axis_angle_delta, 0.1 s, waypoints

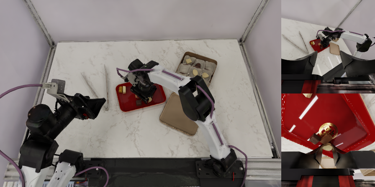R 340 0 20, 9 15 -98, 82 -57 -1, 34. L 183 194 312, 85 -51 -13, -38 -78 50, 87. Camera -169 7 955, 50 3 -86, 0 -100 -3

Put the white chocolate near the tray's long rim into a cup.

right position: 0.6 0.0 4.6; rotation: 0.67 -0.74 -0.06 5.6; gripper: 1.7
left position: -0.1 0.0 0.0; rotation: -0.83 0.12 -0.54 0.3
